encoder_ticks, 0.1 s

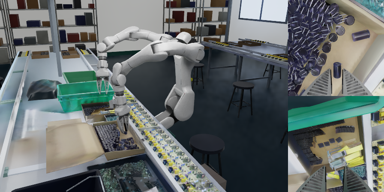R joints 29 -54 -121 -94 -124 36 -52, 566 -167 176, 11 41 -91, -97 25 0, 39. L joints -23 20 135 -79 -80 61 -31, 511 210 32, -7 12 -99, -87 -49 0, 24. Camera 912 1686 826, -32 -88 -34, -94 34 0
2381,1434,670,982,642,2456,1461,39,1789,2279,3580,1154,1133,2745,1696,24

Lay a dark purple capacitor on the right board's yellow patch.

2381,1434,670,982,642,2456,1461,41,1799,2276,3579,1161,1131,2742,1701,24
